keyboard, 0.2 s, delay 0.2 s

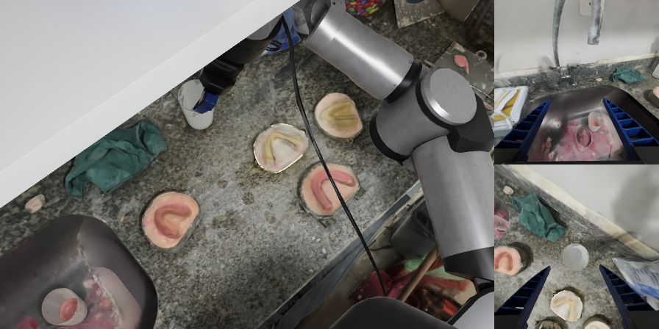R -73 774 492, -38 92 9, 24 1 97, 96. L -401 779 30, -44 25 86, 89 -1 46, 102. Camera 1093, 0 92 40, 100 0 0

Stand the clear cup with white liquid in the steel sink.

R> f1
